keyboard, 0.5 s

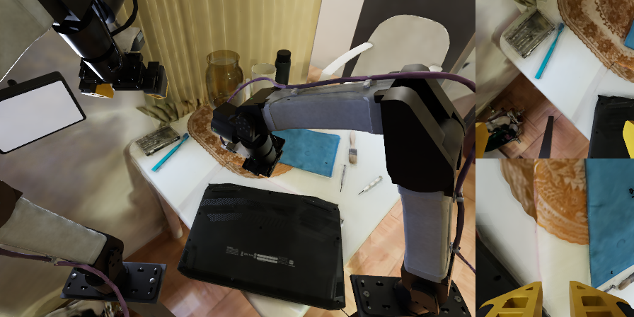R 67 497 429, 24 89 37, 50 -45 75, 14. L -221 278 442, 1 89 45, 100 2 -4, 93. Camera 592, -2 74 67, 100 3 0

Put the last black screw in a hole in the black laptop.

R> d21 f10 w63 k9 q10
